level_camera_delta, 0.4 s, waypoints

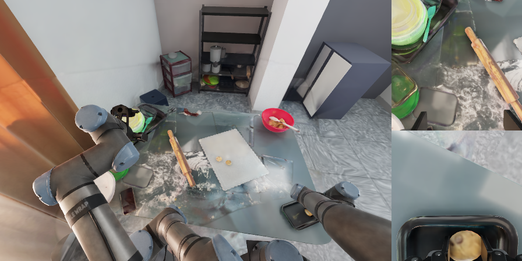R 638 976 270, 0 100 0, 31 0 -95, 38. L -279 565 458, 1 88 47, 100 1 -4, 87. Camera 992, 0 74 67, 100 0 0

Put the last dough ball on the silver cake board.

R490452508500500501501
